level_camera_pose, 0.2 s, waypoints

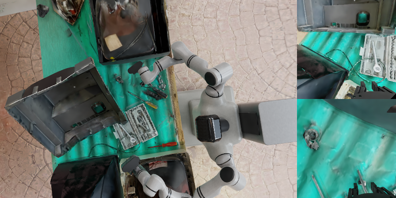R -23 1473 197, 0 100 0, 80 0 60, 36. L -114 1291 -277, -38 91 17, 77 21 60, 21. Camera 1511, -1 100 6, 100 1 0
R494868299500600500580500560036 L471823181462591517577521560021

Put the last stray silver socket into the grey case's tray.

R494871299500600500580500560036 L471823181462591517577521561020
